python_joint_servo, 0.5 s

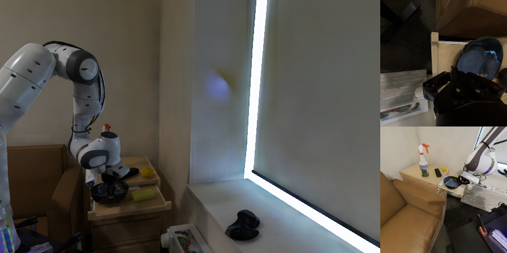R joints -23 35 25 -139 17 183 22, 518 44 14, 21 21 -95, 67 68 30, 6. Camera -345 -807 554, 88 45 -16, 46 -89 3
arm.servo_j([-0.404, 0.616, 0.432, -2.424, 0.288, 3.199, 0.386])
arm.gripper.move(0.006)

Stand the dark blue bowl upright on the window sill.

arm.servo_j([-0.520, 0.358, 0.540, -2.519, 0.326, 3.027, 0.401])
arm.gripper.move(0.000)
